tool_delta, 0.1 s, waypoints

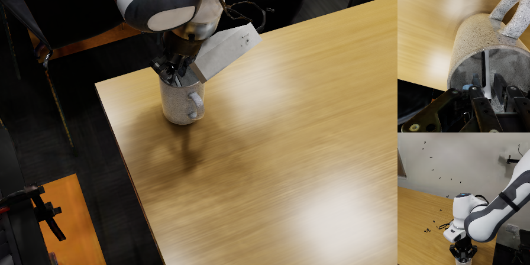R -45 702 653, -18 97 18, -72 0 -69, 24. Camera 798, 0 81 59, 100 0 0

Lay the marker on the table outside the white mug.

R499501500500500500476
